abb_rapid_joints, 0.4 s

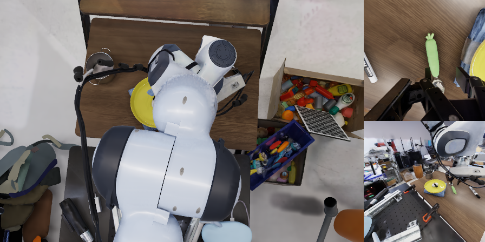R joints -12 30 3 -124 25 159 -72, 573 -82 81, 13 16 -98, -62 78 4, 40. Camera 209 -75 1169, 20 3 -98, 8 -100 -1
MoveAbsJ [-12.4,30.4,3.3,-123.9,25.5,159.3,-71.6], vmax, fine, tool0;
g_MoveTo 40.5;

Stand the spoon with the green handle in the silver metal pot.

MoveAbsJ [-18.0,28.3,6.8,-126.8,26.8,160.9,-82.0], vmax, fine, tool0;
g_MoveTo 40.3;
